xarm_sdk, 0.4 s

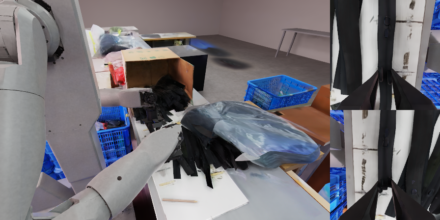R 365 -198 19, -1 31 -95, 100 2 -1, 30. L 369 -6 13, -2 -28 -96, -100 2 1, 30. Camera 174 -689 628, 30 79 -54, 94 -35 0
right.set_servo_cartesian([364.6, -198.4, 18.7, -179.5, -17.9, 90.9])
right.set_gripper_position(280)
left.set_servo_cartesian([369.3, -5.5, 12.8, 179.4, -16.3, -91.1])
left.set_gripper_position(283)

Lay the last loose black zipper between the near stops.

right.set_servo_cartesian([360.2, -223.8, 52.0, -179.4, -18.0, 90.8])
right.set_gripper_position(0)
left.set_servo_cartesian([363.8, -29.0, 47.8, 179.4, -16.3, -91.1])
left.set_gripper_position(0)
